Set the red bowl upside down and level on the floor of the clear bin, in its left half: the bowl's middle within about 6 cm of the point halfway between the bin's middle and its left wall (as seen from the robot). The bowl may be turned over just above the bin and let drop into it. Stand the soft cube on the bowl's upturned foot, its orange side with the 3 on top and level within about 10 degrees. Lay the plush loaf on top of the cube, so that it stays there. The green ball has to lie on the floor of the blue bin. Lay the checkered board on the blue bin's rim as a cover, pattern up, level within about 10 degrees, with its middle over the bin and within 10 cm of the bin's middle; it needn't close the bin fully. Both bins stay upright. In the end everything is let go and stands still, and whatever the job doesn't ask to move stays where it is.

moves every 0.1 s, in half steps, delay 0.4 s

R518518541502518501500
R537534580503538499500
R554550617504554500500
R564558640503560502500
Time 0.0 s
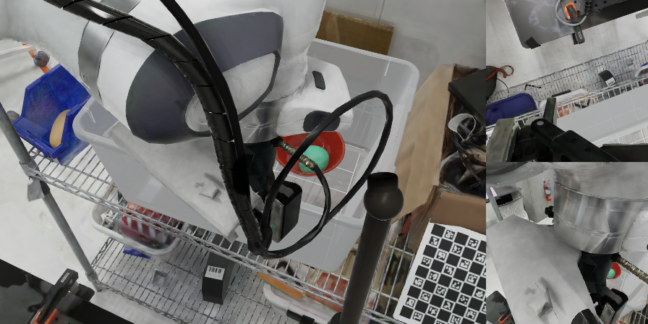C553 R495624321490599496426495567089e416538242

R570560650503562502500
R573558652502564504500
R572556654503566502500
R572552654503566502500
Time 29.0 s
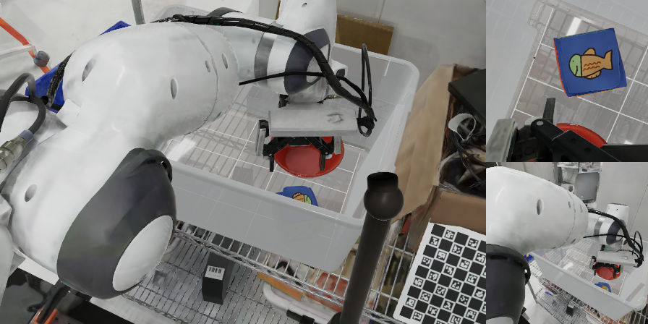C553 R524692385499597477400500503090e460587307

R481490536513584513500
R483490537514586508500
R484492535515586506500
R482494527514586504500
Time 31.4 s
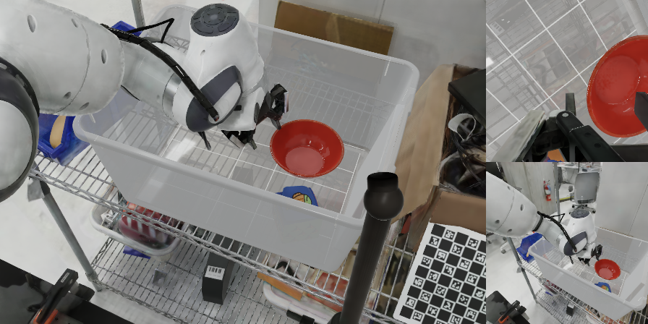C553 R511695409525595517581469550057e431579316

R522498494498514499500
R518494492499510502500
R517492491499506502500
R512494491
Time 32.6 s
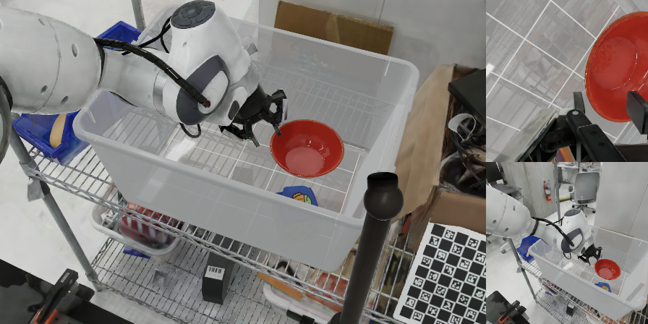C553 R513697410535593510589464526045e424585321

hold
R511534502
R520568502
R529596506
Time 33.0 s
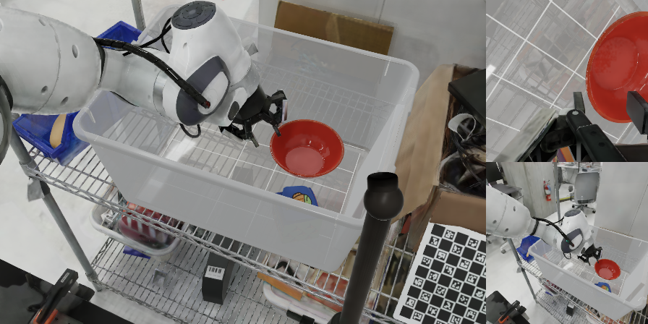C553 R513697410534593510590464526045e424586321

R535608511
R538602518
R537590524504496498500
R529562526505496496500
R522538527506496497500
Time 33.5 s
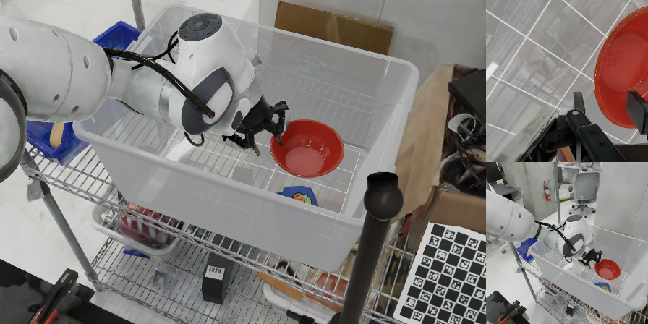C553 R514705408533594508590466526045e426591323

R514518524506496497460
R507506523505498499460
R505500519505498499460
R503498515505498499466
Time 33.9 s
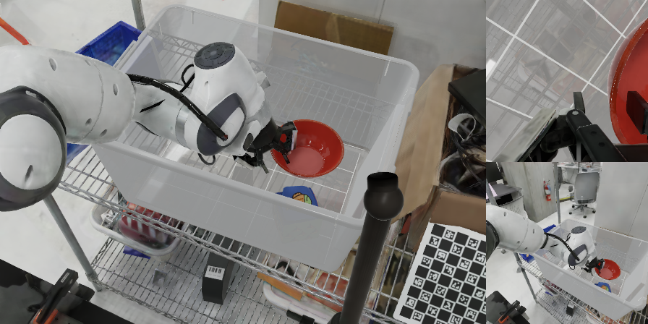C553 R519719408534594507590466526045e431601325

R501498510504498500475
R502500508504500500485
R502500508504500500494
R500502504504500500494
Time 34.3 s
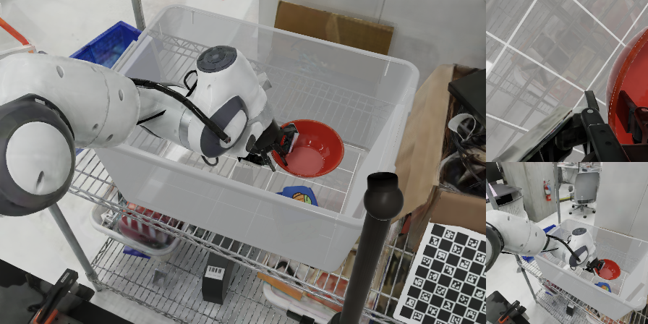C553 R520720410534594507590465527025e432604326

R493468496504504505494
R483434485503508511494
R472398477503522527494
R459370464502534543494
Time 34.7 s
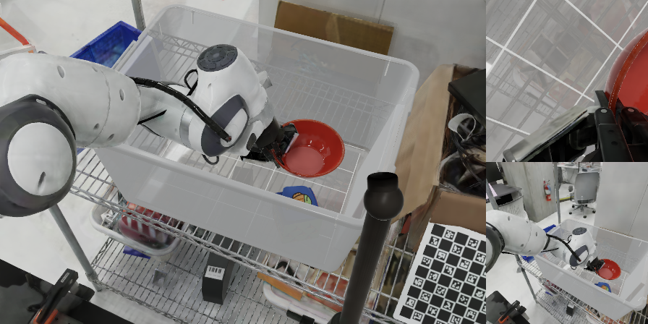C553 R521720411534594508590465526006e432604325

R447358460503546558494
R438356459505552563494
R430374468505558566494
R423392480504562565494
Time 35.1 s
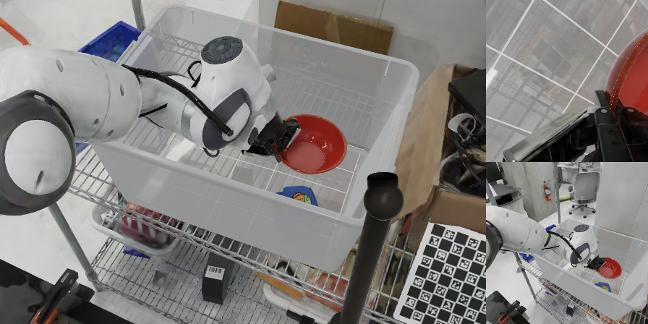C553 R521716412532594510591466523006e433602325

R418414494503564562494
R416428504502564559494
R414442512504560560494
R412448516505554563494
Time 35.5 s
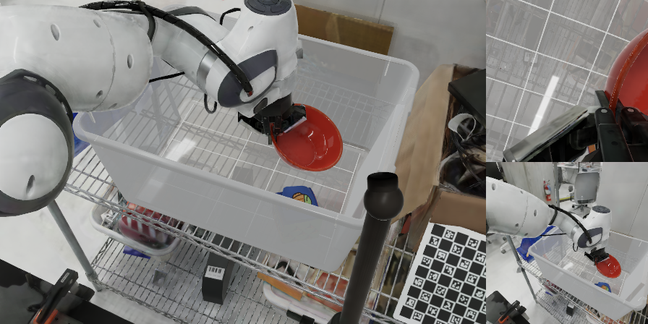C553 R514695408503600509600498495006e438587318

R410456519510544566494
R410462519513536568494
R408474522521526570494
R404482525528518570494e534506485
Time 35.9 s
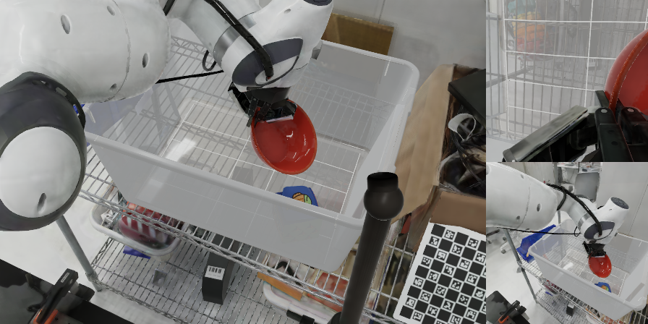C553 R503685410476596517590529467006e443583314

R400496527533510570494e538522490
R399510526538502569494
R398520528539498567494
R402524528542498566494
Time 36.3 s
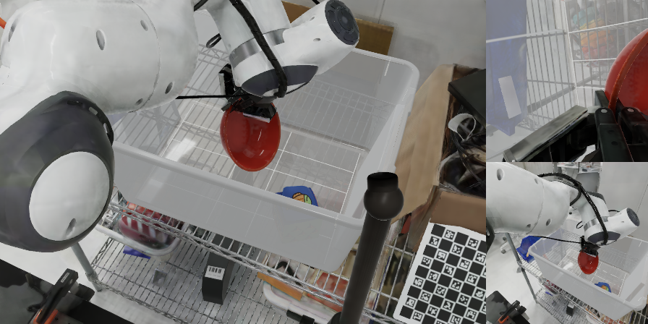C553 R491680416449579534567561458006e449583312

R416530525537498559494
R429534523531496550494
R448544518523494536494
R460550513515494525494
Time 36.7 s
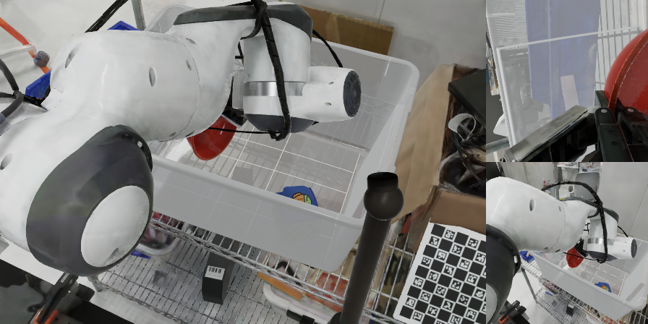C553 R477680423428547550539588473006e456589310

R484550500507494516494
R503548488502494508494
R516544477496492502494
R524542470494492499494
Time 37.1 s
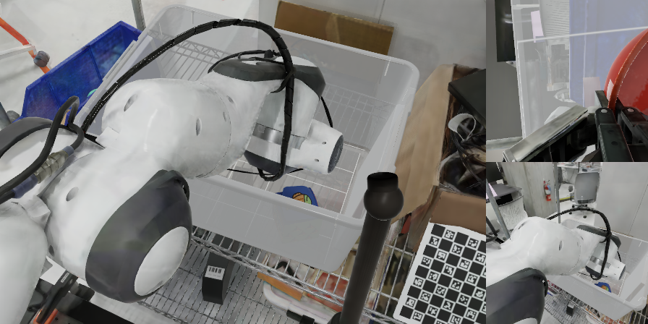C553 R468685426420519557516598490006e462601311

R531554463477492475540
R535570453460492453540
R532592449449492437540
R527606451439494430540
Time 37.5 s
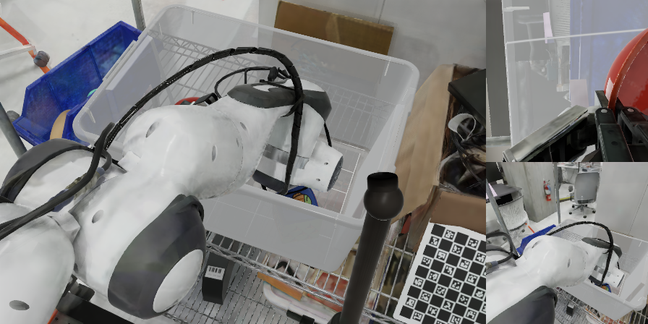C553 R470690426420512558511599494006e465608311

R520610447441496435540
R518618438445496440540
R520606431453498454533
R524592424460498462524
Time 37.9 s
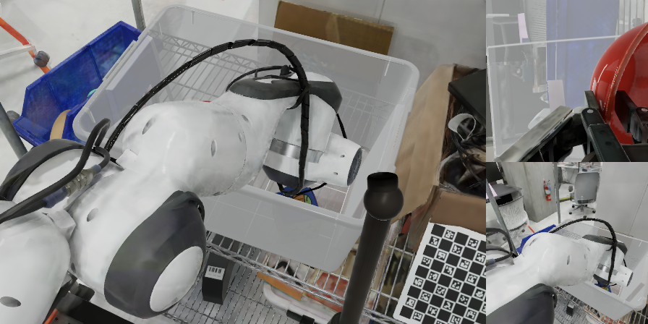C553 R479694423423530557527595486029e464606311

R520580426465498473516
R512566433470498480508
R497546450477498489500
R493528464482498492500
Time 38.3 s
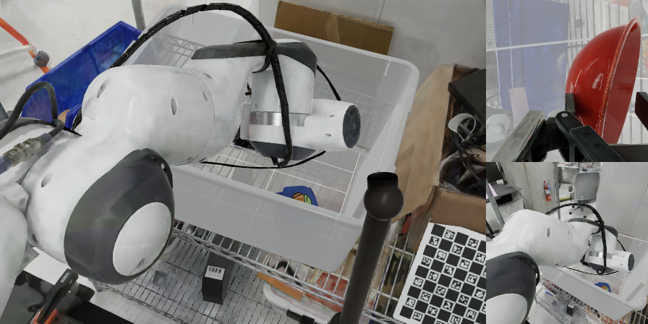C553 R484698421433555550548583472064e458599313

R494518471483498493500
R493516473485498494500
R492516474485498494500
R490514473485498494500
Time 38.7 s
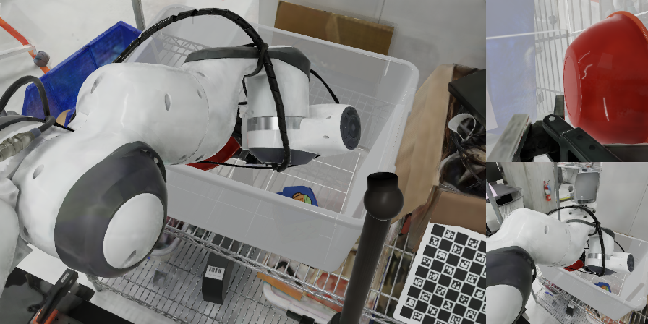C553 R487705416438563546554577466076e456599314

R490510478487500495500
R492502486492500498500
R494496490
R499492495
